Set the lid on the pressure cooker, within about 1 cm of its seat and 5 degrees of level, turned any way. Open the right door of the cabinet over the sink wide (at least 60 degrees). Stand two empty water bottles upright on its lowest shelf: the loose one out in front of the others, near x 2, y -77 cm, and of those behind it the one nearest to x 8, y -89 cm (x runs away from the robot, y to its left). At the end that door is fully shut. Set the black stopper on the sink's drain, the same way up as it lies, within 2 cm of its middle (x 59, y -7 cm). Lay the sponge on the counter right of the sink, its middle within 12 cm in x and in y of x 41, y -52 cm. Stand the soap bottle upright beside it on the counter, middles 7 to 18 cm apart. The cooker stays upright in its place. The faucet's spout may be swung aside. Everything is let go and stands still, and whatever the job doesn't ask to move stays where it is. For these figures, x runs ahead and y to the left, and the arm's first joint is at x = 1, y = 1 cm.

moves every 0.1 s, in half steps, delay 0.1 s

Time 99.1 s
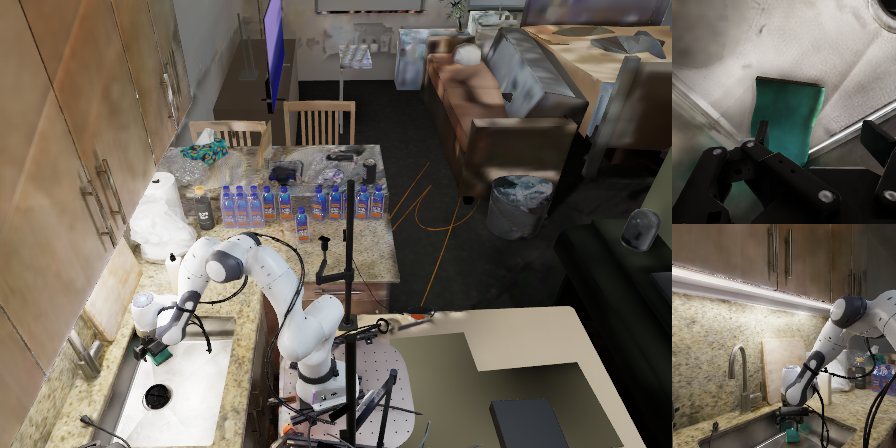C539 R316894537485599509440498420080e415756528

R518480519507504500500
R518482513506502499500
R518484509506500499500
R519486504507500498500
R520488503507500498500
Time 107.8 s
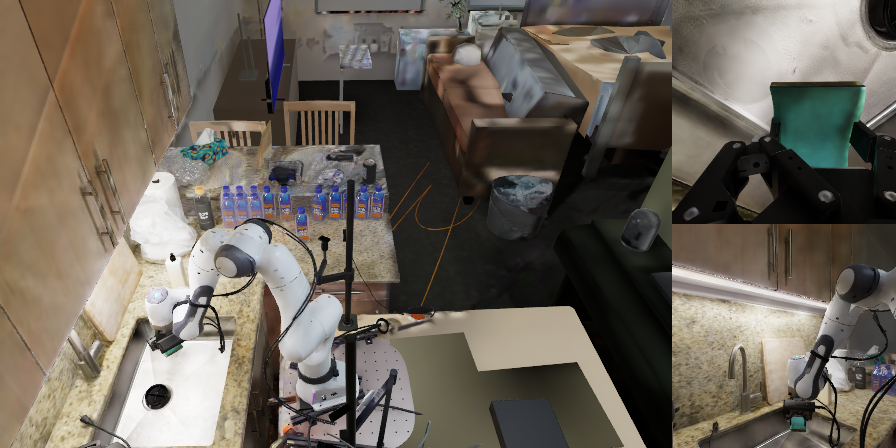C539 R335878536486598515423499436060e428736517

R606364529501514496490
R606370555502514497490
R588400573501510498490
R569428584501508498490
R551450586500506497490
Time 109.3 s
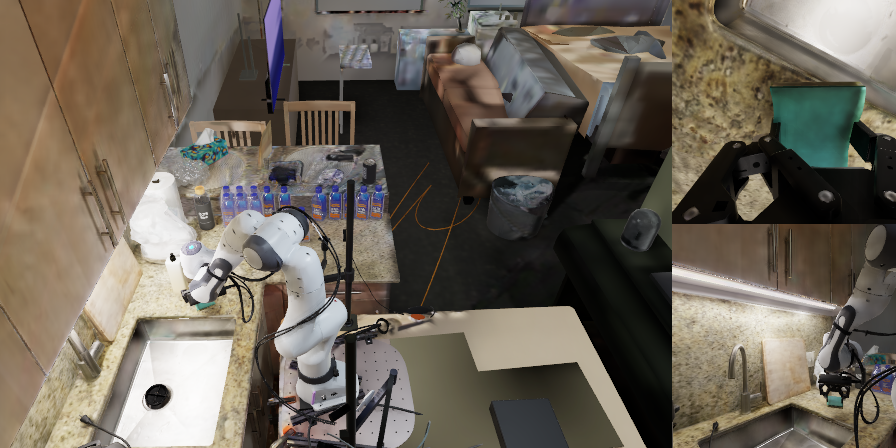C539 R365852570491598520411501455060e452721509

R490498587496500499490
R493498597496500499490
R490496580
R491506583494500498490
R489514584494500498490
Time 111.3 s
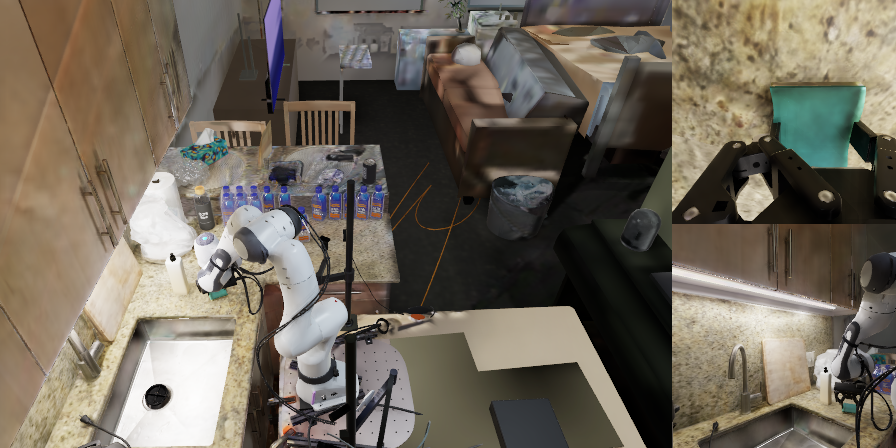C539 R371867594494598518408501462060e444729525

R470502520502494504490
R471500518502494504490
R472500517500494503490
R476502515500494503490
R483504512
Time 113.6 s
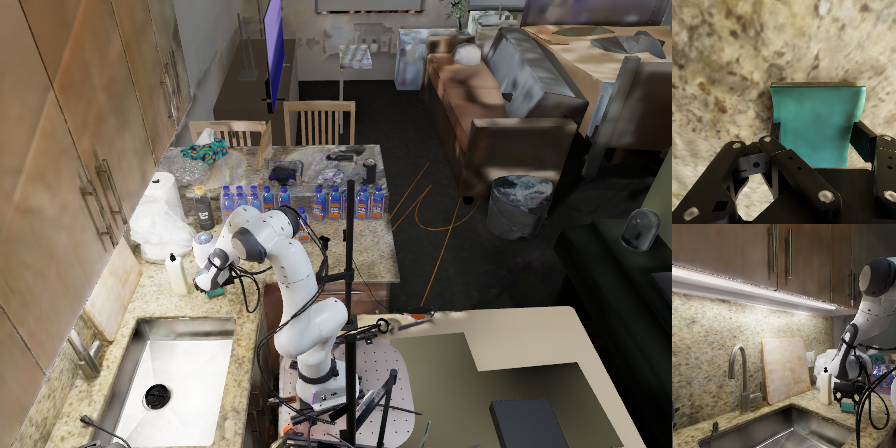C539 R367867596492598518409500459060e442731527

hold
hold
hold
R500500500501500498520
R500500500501500498520
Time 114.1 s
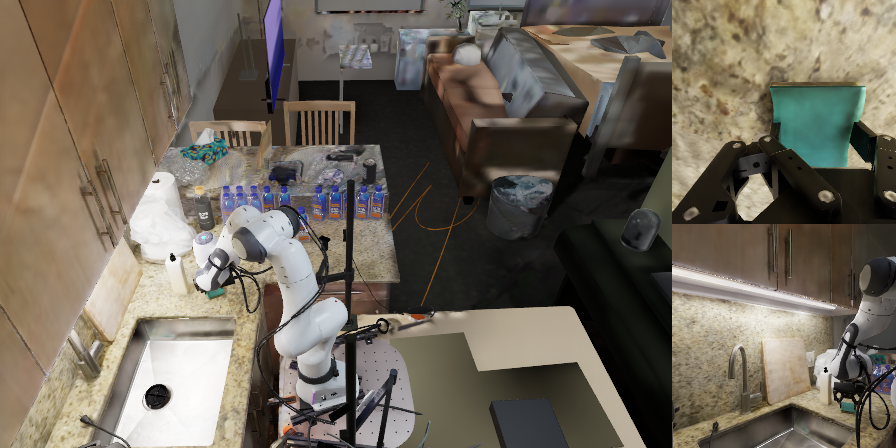C539 R367867596492598518409500459060e442731527

R500500500501500498520
R500500500501500498514
R500500500501500498506
hold
hold
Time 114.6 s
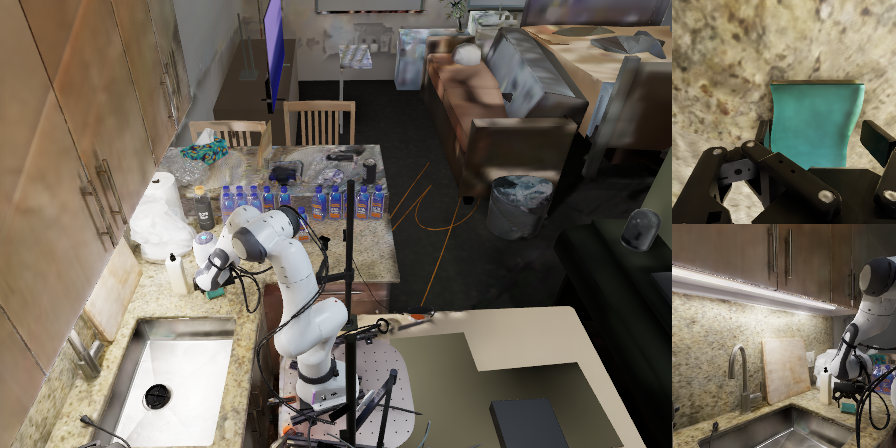C539 R367867596492598518409500459080e442731527

hold
hold
hold
hold
hold
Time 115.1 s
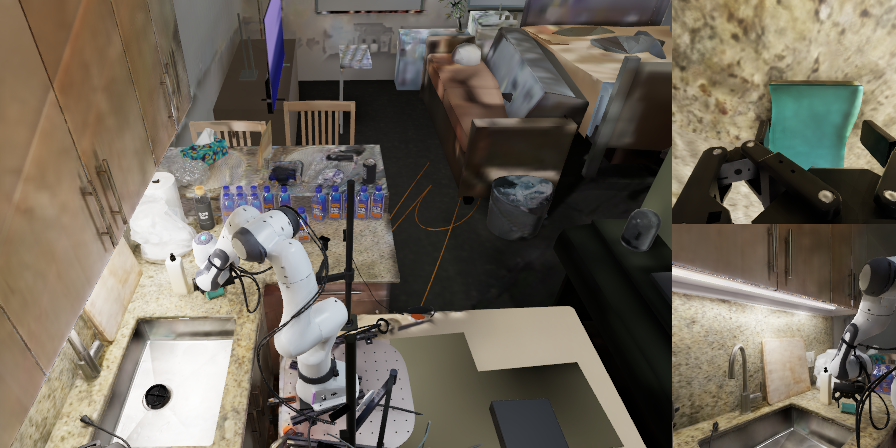C539 R367867596492598519409500458080e442731527

hold
hold
hold
hold
R500466500
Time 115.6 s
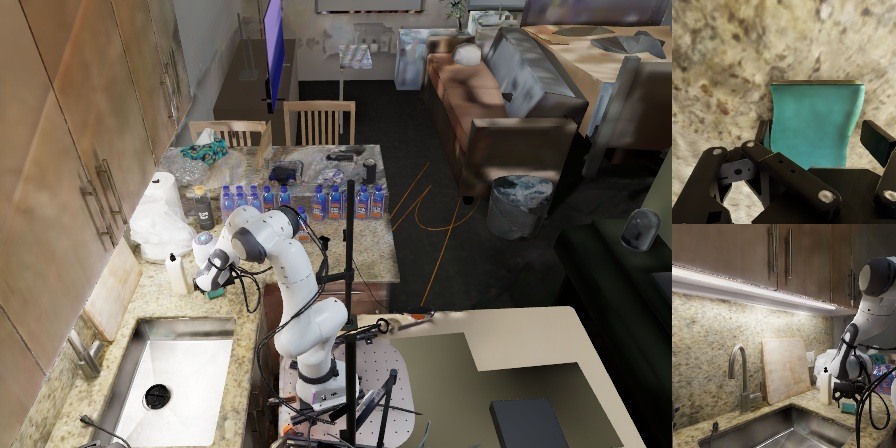C539 R367867596492598519409500459080e442731526

R500434500
R498388486502494501466
R494356468502488504466
R492342444502480507468
R498342426502474507477
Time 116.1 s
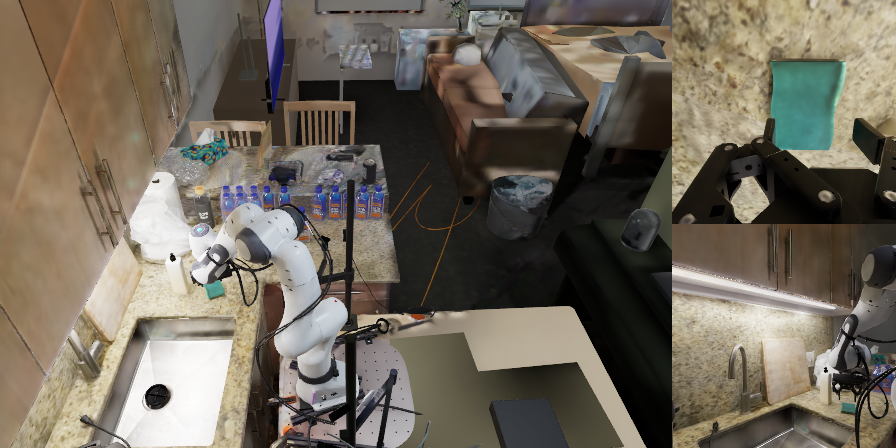C539 R366853596492597521409501458064e447726520

R504348418504470508485
R508352416504468508493
R508356416506468509500
R507356418507468508500
R504356418507466508500
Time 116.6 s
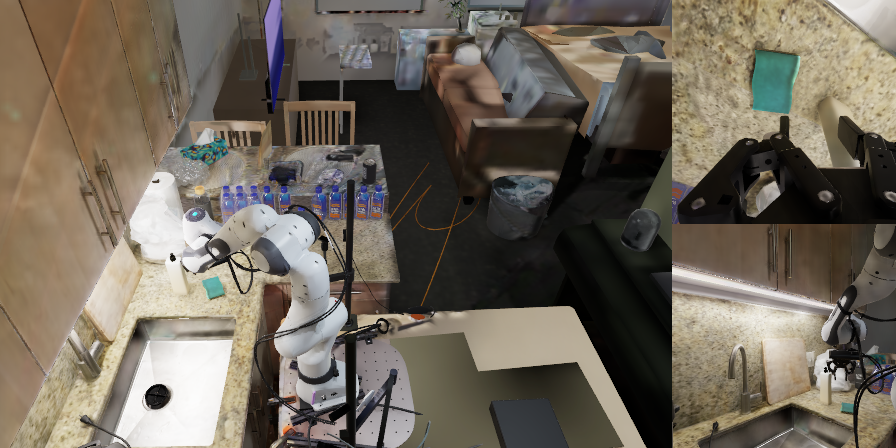C539 R364823583483596524417499445045e461717501

R501356416507466508500
R498358416507466508500
R494358418507466510500
R493360420507466510500e579506441
R490358423506464512500e575510453
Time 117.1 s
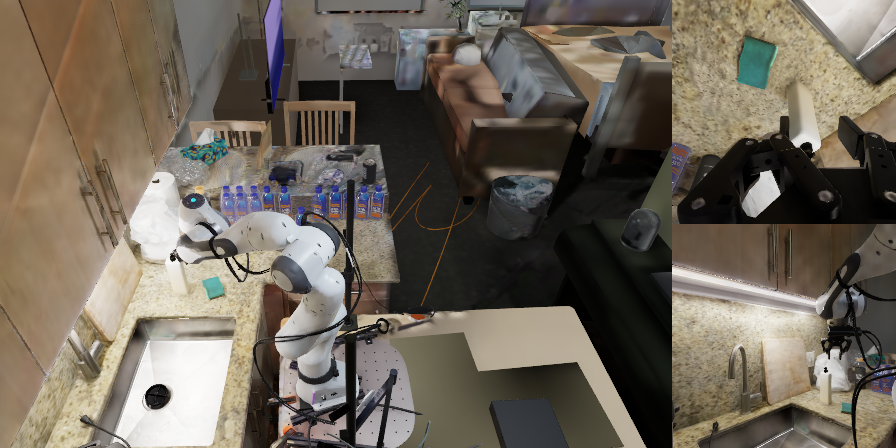C539 R363796569475593526427500432045e476716484

R487356423508464513500
R485354426506464515500
R483354425508464519500
R482354424507462520500
R482354424508462523500
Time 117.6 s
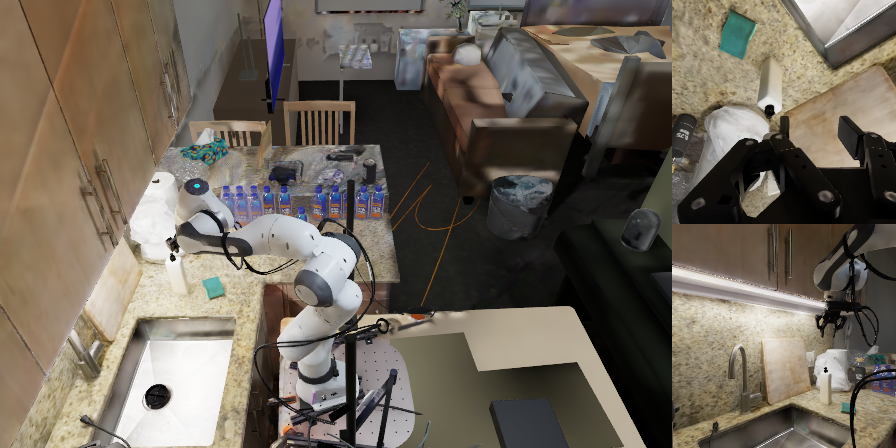C539 R363768555462589527440499420045e490719476

R483354422509462524500
R483352422510460527500
R481354421510460530500
R481354421510460533500
R481354421512460534500
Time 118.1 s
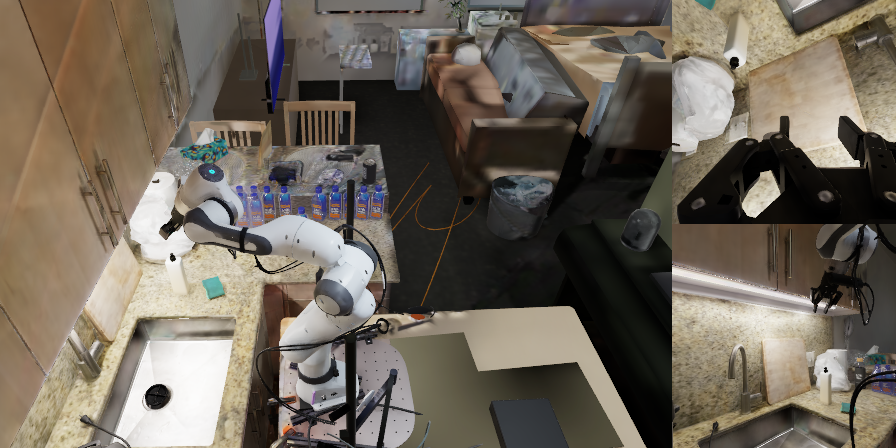C539 R362741541443579523457495410045e502723472

R480352420512458537500
R477350420513458540500e540510530
R475346424514460541500
R472346424515460544500
R469348424515460544500
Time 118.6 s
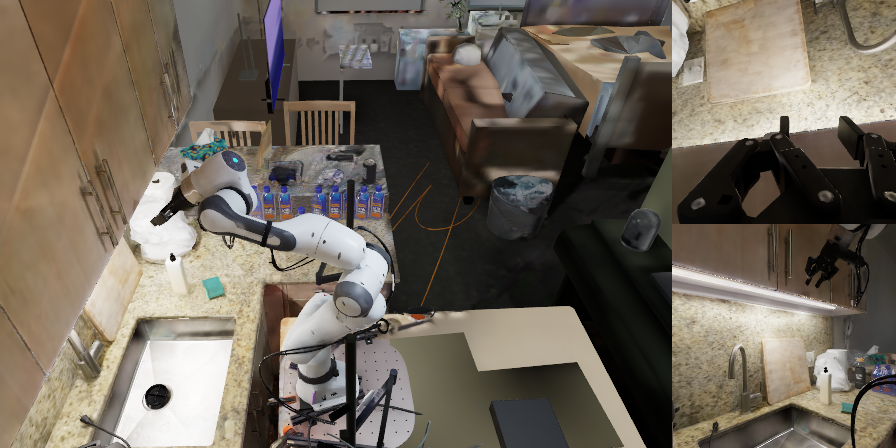C539 R363714526423563513478493403045e512726475

R469348424516462542500
R458372436515468536500
R445392446514474531500
R428430466512480521500
R417456481509486514500
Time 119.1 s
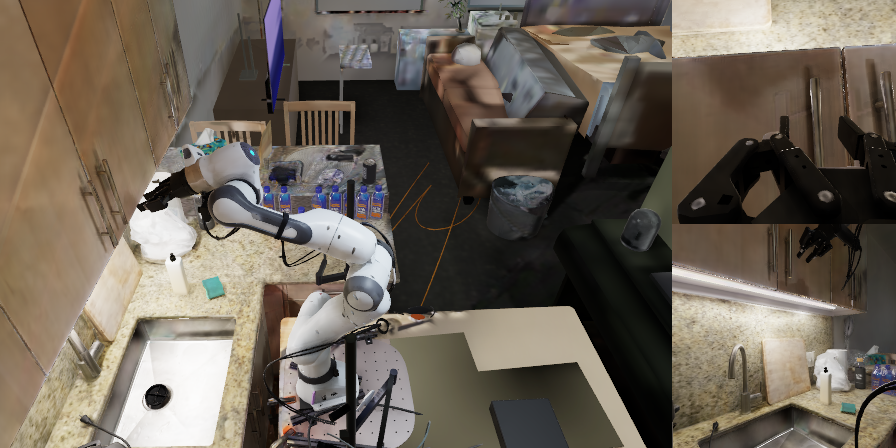C539 R362692513410544501496496400045e516727481

R413474493507490510500
R424480498507492508500
R431482499507494508500
R438480496507494508500
R444480495507494508500
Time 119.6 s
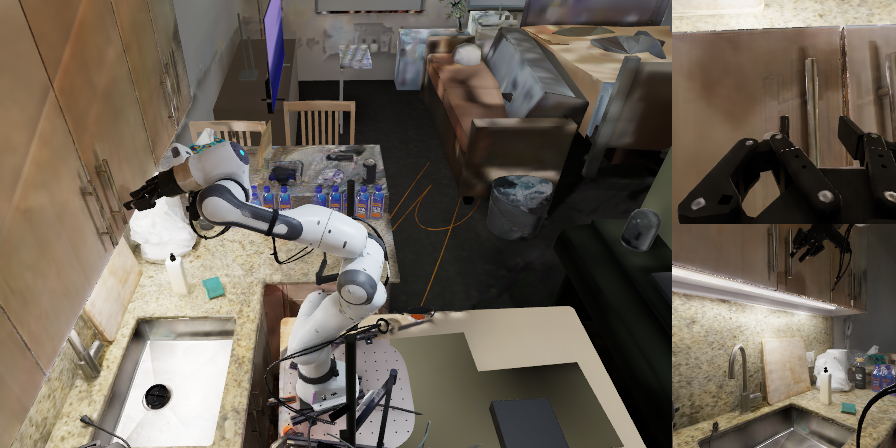C539 R354690512409542499499497400045e511724483

R445482494507494508500
R445484494505494506500
R445484494506494505500
R445484494506496505500
R452484494507496508500
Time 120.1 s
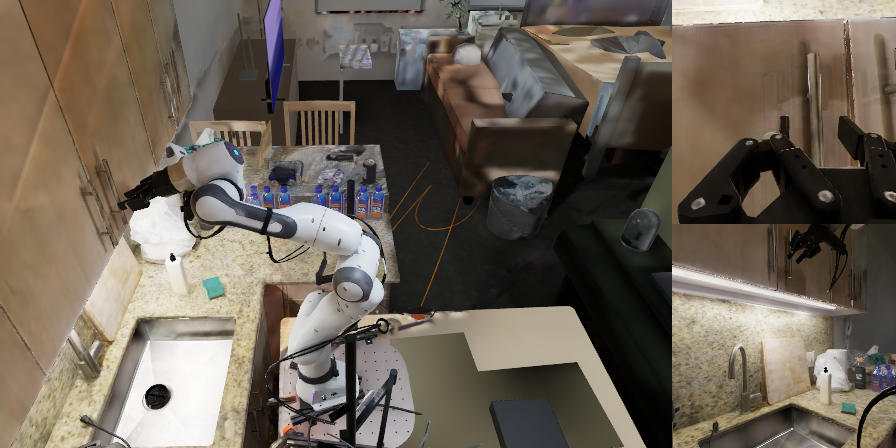C539 R350690512409542499500497400045e508723484

R456484495507496508500
R462484494507496508500
R466484495505496506500
R468484493505496506460
R468484493506496505460
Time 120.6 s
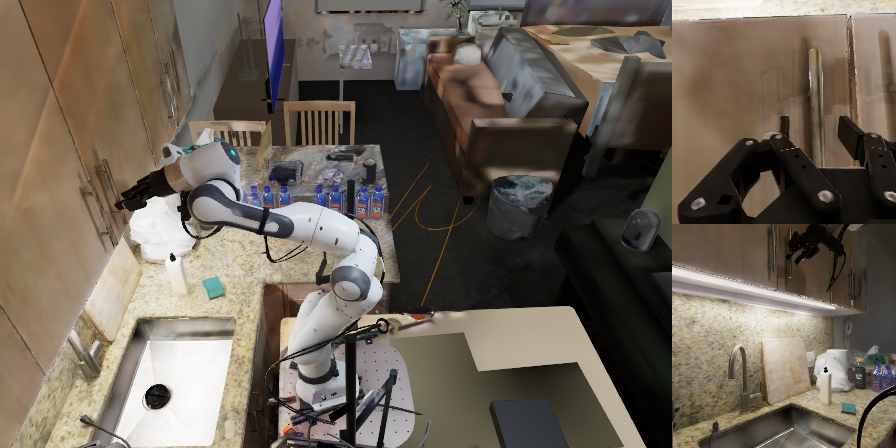C539 R348690512409542499500497400044e507722484

R470488497506496505460
R477492500505498504466
R486496505503500502474
R498498506503500500483
R508498506501500498487
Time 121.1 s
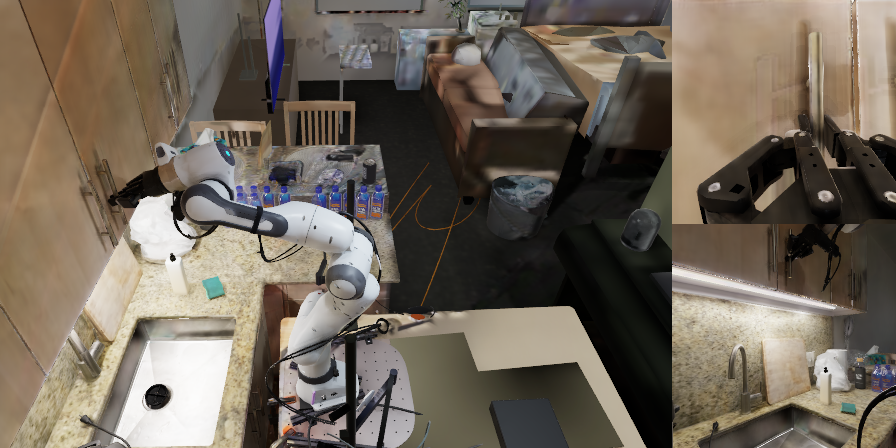C539 R344689511408539498502499400013e504721485

R508498506501500498487
R508498506501500498487
R508498506
R508498506
R508498506
R508498506
R506498505
R506498505
R506498505
R504498505
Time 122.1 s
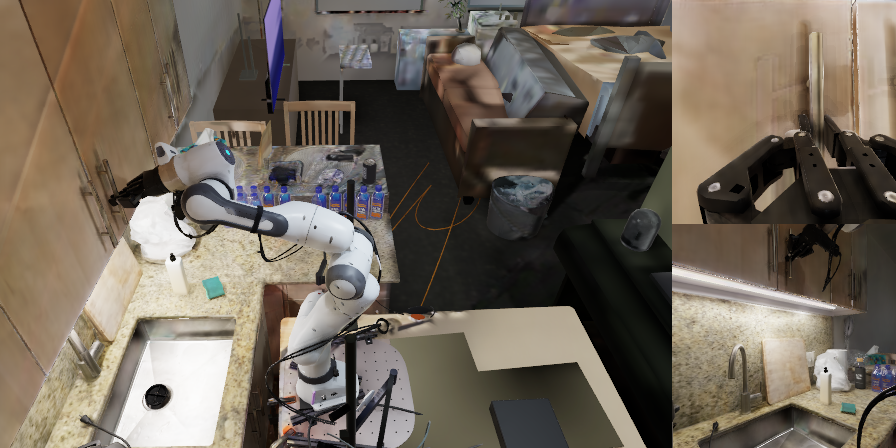C539 R344689511408540497503500400013e504721485

R504498505
R504498505
R504498505
R504498505
R533498510
R562498514
R566498515
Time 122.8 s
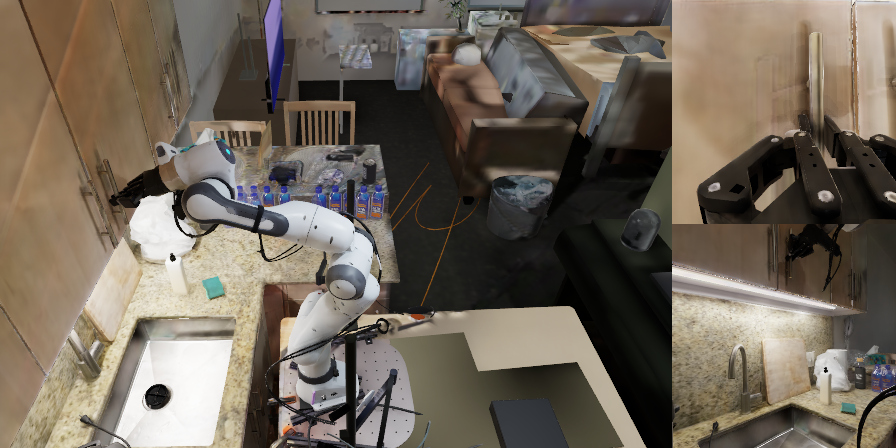C539 R345689511409541497503500400013e505721485

R584498521499500504490
R595498526
R603498529501500506490
R581498525500500507490
R580498530500500507490
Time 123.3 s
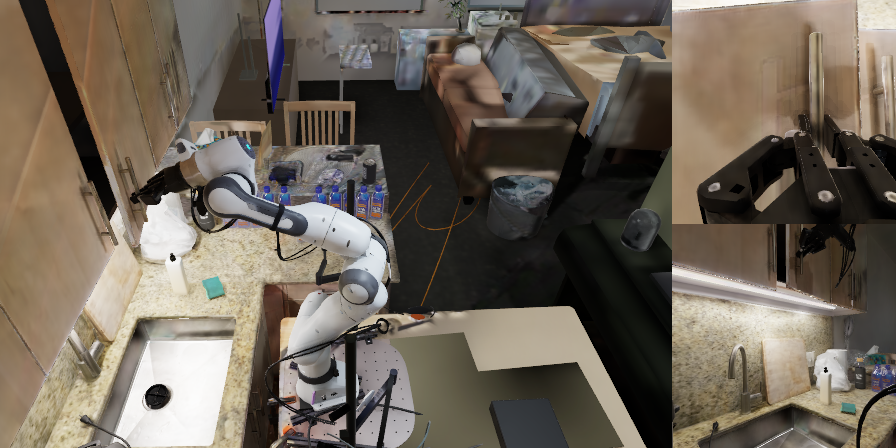C539 R360689514409542496505500400013e514726484

R578498533498500506490
R582498537499498504490
R563500530
R564500535
R564500538
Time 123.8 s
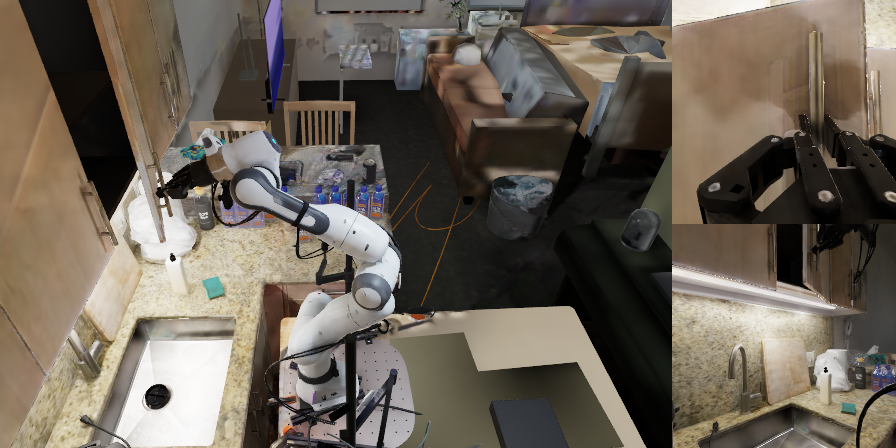C539 R374688520409541494506500400013e522731483

R569500544499498504490
R552500534
R554500541
R555500544
R560500550500498503490
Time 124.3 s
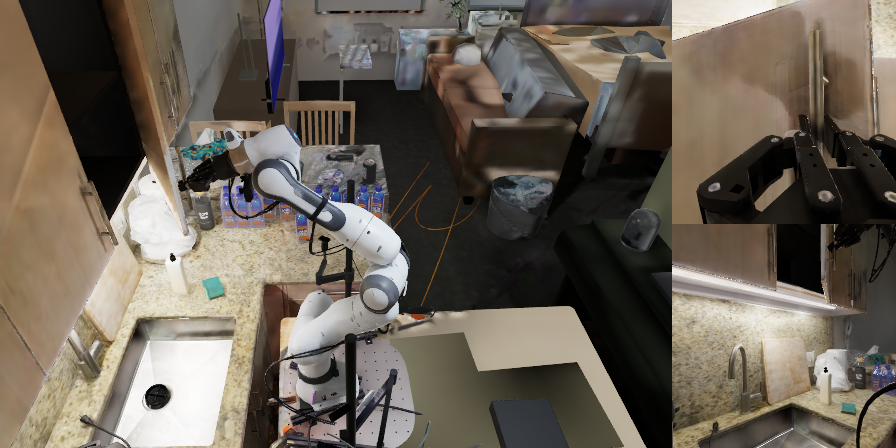C539 R387688528409540493508499400013e528735484

R544500538
R543502542
R544502545
R547502550501496498490
R534502535
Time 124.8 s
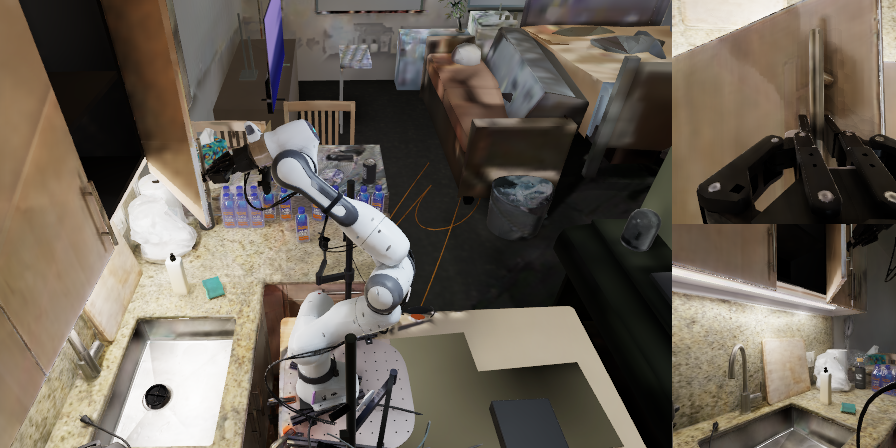C539 R398688538408539493507499400013e532739485

R534502541501494498490
R533502542501492498490
R539502552501492498490
R528502536500492497490
R526502542500492497490
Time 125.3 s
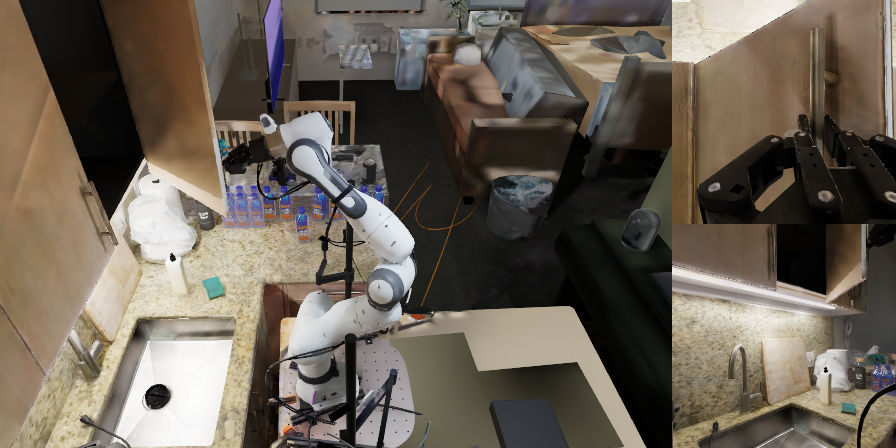C539 R407688551408538493508500400013e533740489

R526502545500492497490
R530502553501490496490
R523502540499492494490
R522502547499492494490
R521504548499492494490
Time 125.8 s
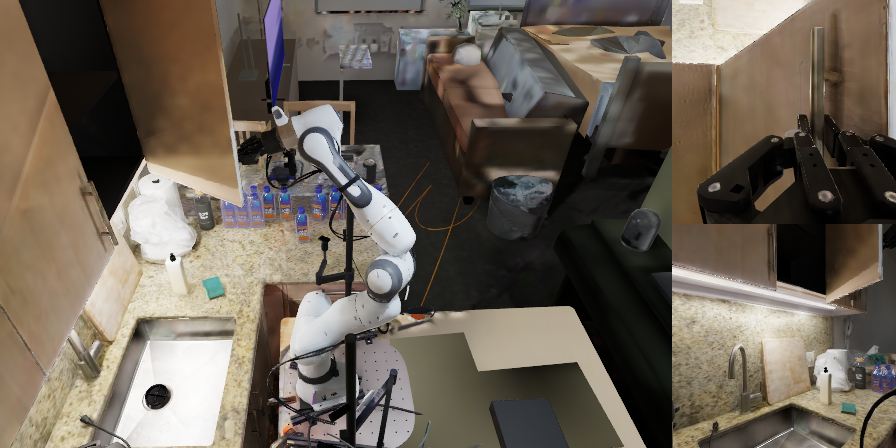C539 R414688563408537491510500400013e533739495

R522504551499492494490
R520504550499492494490
R516504542499494494490
R510504533501494496490
R508504523502494494490
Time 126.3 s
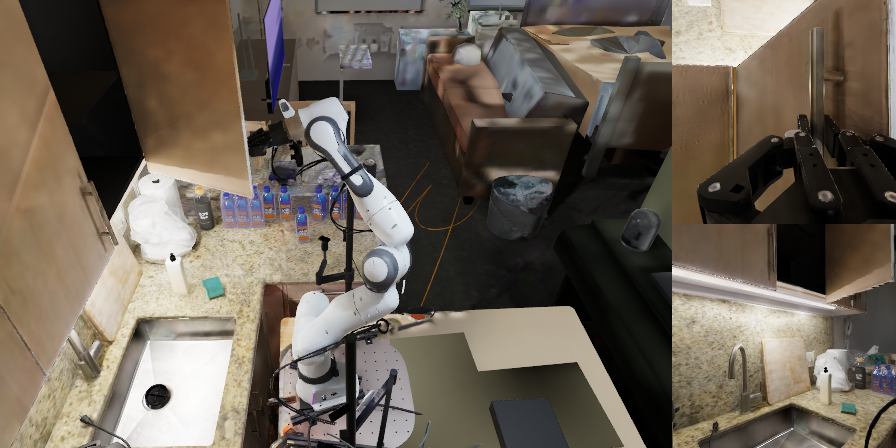C539 R418688574408537489512500401013e531738501

R505504516502494494490
R506504512500494493490
R504504511499496494490
R505504514499496494490
R506504515
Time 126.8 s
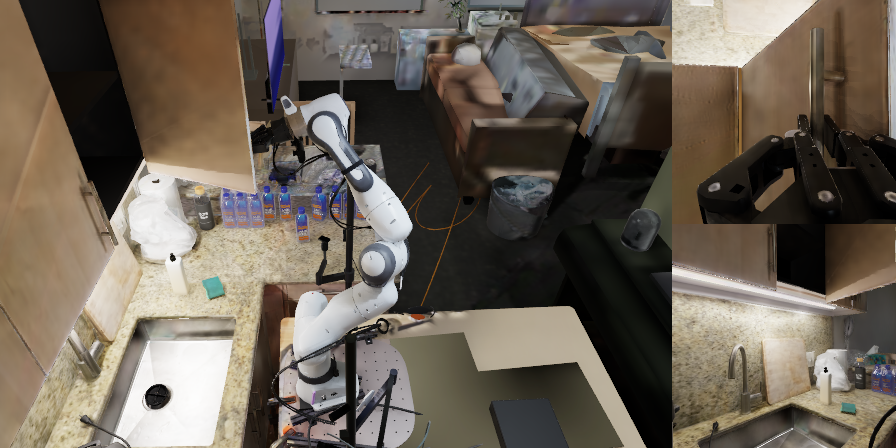C539 R419688578408537487514500401013e529737505

R506504515
R504504511
R504504508
R504504505
R504504505501502496490
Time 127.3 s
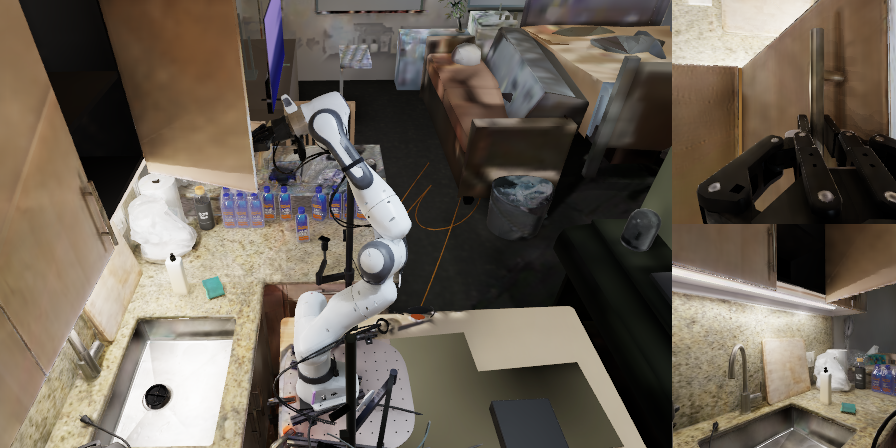C539 R419688579408537485516500401013e528737507

R504504505501502496490
R504504505501502496490
R504504505501502496490
R504504505501502496490
R504504505501502496519
R504504505501502496519
R504504505501502496519
R495506496499500494511
R484508488499498494500
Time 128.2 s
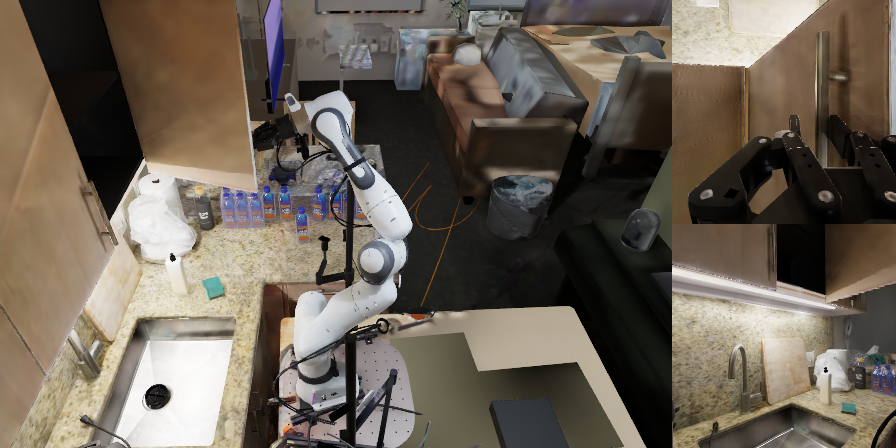C539 R422687581408537488513501401031e528737507

R480508487
R480504487
R483502490
R489500492
R494500495
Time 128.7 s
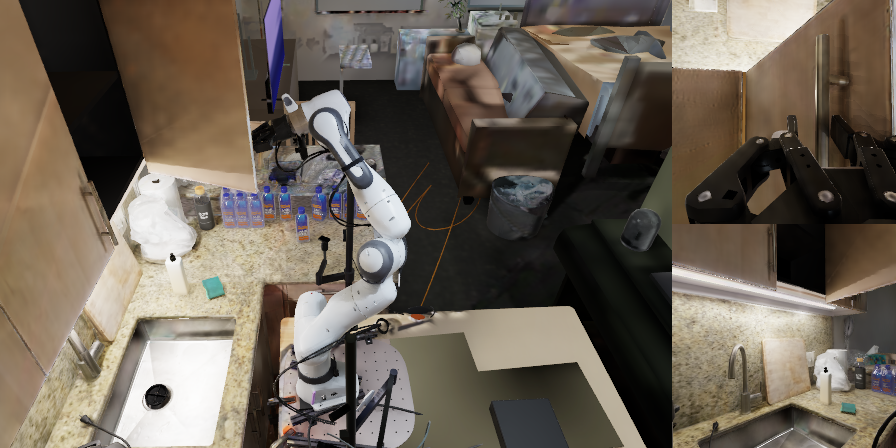C539 R420688580409540487515501401032e528737507

R500498497
hold
hold
hold
hold
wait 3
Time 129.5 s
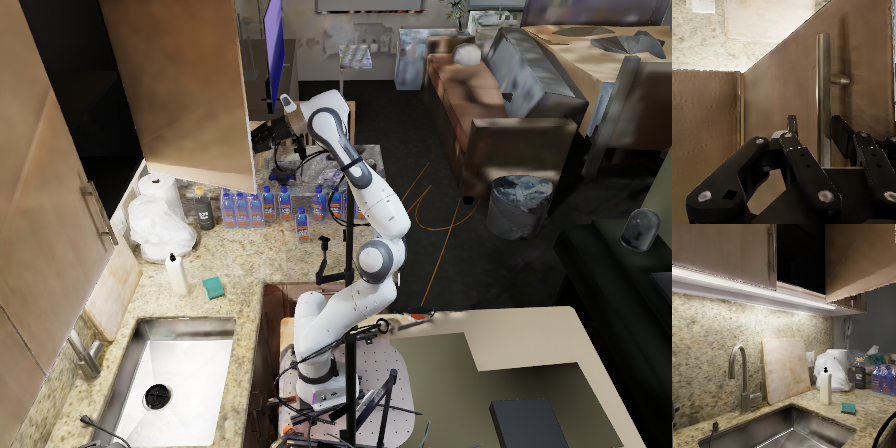C539 R420688580409540486515500401032e528736507

hold
hold
hold
hold
hold
